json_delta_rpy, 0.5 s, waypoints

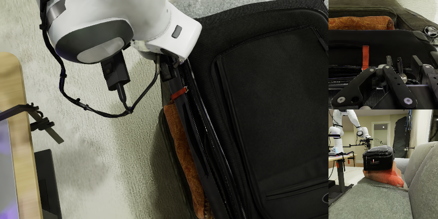R 478 118 369, 20 8 -98, -2 100 8, 35. Camera 374 -244 1049, 10 36 -93, 96 -26 0

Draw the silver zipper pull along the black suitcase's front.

{"arm": {"position": {"x": 7.4, "y": 4.8, "z": -29.3}, "rotation": {"roll": 0.0, "pitch": -0.1, "yaw": -0.1}}}
